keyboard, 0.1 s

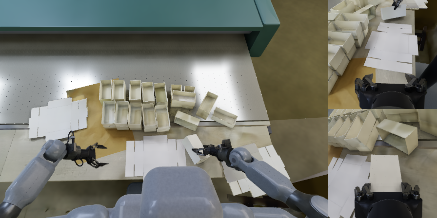R 219 1176 365, -55 74 38, 83 41 39, 74. L -292 1107 294, 66 74 14, 21 -1 -98, 88. Camera 1242, 2 88 47, 100 -2 0

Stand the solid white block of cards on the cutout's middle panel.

R> d6 w2 k2 j4 x40
